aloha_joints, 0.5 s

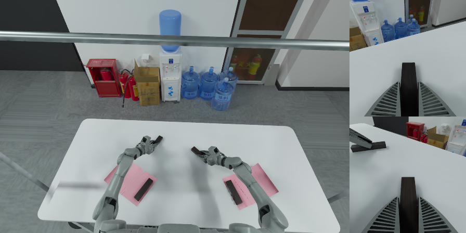R joints -52 -54 -30 -95 39 -31 27, 622 -175 22, 56 55 -62, 70 -72 0, 38. L joints 51 29 17 -89 -20 46 -21, 709 166 28, 69 -39 -61, -49 -87 0, 36. Camera -81 17 1239, 66 0 -75, 2 -100 1
[0.882, 0.503, 0.289, -1.556, -0.346, 0.805, -0.368, 0.30, -0.911, -0.940, -0.523, -1.662, 0.675, -0.539, 0.475, 0.32]

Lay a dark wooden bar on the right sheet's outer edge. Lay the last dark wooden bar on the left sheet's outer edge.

[0.992, 0.604, 0.140, -1.828, -0.414, 0.982, -0.394, 0.20, -1.165, -1.178, -0.242, -1.861, 0.891, -0.569, 0.410, 0.20]
